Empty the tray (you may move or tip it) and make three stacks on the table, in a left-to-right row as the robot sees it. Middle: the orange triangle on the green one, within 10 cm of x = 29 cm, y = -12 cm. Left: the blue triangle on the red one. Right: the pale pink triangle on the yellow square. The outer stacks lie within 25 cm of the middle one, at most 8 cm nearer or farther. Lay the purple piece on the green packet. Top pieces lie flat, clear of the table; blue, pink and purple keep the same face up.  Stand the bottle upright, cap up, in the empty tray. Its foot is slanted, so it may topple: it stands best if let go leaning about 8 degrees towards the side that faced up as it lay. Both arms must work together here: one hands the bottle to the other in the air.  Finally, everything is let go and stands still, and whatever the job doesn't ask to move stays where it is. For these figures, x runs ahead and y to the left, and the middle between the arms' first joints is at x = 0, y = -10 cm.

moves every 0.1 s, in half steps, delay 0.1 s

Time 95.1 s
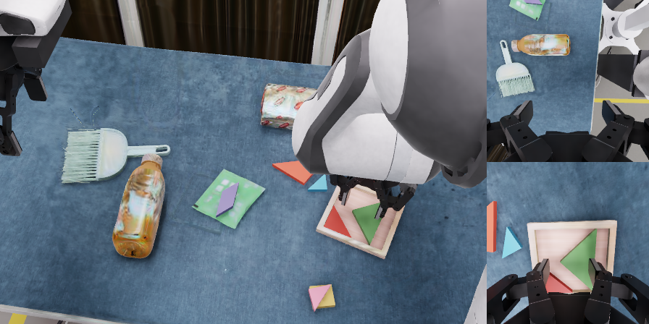C553 R547699378498600498589501454051e542549306 L432634364501600496489496401085e416546250

R513498482505496495510
R509502482
R507504483
R506504485
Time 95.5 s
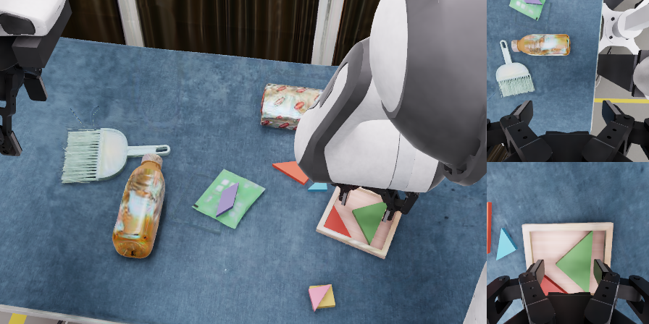C553 R548700378499600500589501455062e542549307 L432634364501600496489496401085e416546250

R506502485
R504498485
R504496487
R502492488
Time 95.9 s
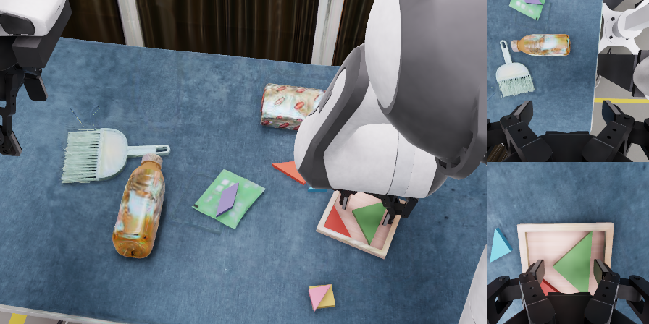C553 R549702377500600500590500456062e542550308 L432634364501600496489496401085e416546250

R502490488
R502488490
R500486490
R500486490
R500486490
R500486490
